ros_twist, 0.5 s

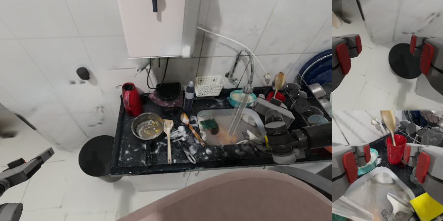R 365 -764 205, 44 -75 -49, -87 -48 -6, 78. L 613 424 85, 73 3 -68, 3 -100 0, 106. Base. Head -24 52. Camera 71 -30 833, 57 -25 -78, -41 -91 0

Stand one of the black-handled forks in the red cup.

right_twist: {linear: {x: -0.072, y: 0.268, z: -0.079}, angular: {x: 0.51, y: 0.14, z: -0.26}}
right_gripper: {position: 0.078}
left_twist: {linear: {x: 0.000, y: -0.001, z: 0.000}, angular: {x: 0.00, y: 0.00, z: 0.00}}
left_gripper: {position: 0.106}
cmd_vel: {linear: {x: 0.000, y: 0.000}, angular: {z: -0.002}}
head: {pan: 0.00, tilt: 0.00}
